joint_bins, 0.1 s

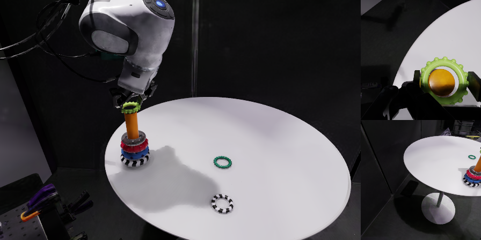R joints -16 -2 11 -138 46 125 59, 475 73 213, 4 57 -82, 100 -8 0, 66. Camera 178 -483 491, 60 64 -48, 73 -69 -1

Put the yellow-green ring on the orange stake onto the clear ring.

128 129 128 128 129 129 127 135
